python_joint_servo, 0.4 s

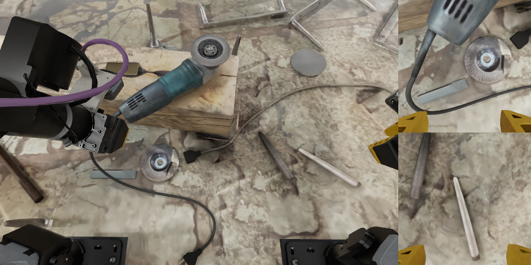R joints -42 80 49 -56 -28 -79, 221 -356 207, 36 32 -88, 62 -78 -3, 52. L joints -18 64 48 -54 1 2, 226 185 243, 32 -12 -94, -34 -94 1, 47. Camera 42 0 638, 41 2 -91, 1 -100 -2
right.servo_j([-0.739, 1.397, 0.860, -0.975, -0.495, -1.382])
right.gripper.move(0.052)
left.servo_j([-0.308, 1.125, 0.842, -0.944, 0.024, 0.039])
left.gripper.move(0.047)

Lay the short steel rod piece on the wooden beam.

right.servo_j([-0.805, 1.612, 0.773, -0.827, -0.561, -1.729])
right.gripper.move(0.050)
left.servo_j([-0.498, 1.188, 0.683, -0.696, -0.020, -0.058])
left.gripper.move(0.046)
